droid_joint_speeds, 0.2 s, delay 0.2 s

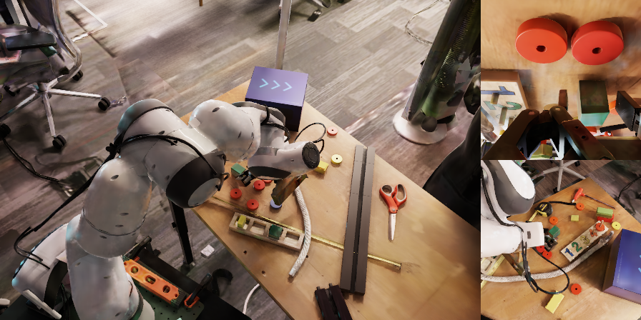R joints -34 24 22 -124 43 130 -132, 539 8 25, 5 63 -77, -100 9 0, 48. Camera -150 -483 1135, 51 37 -78, 59 -81 0

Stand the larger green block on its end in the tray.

[-0.01, -0.02, 0.02, -0.03, 0.01, 0.05, 0.00, 0.41]
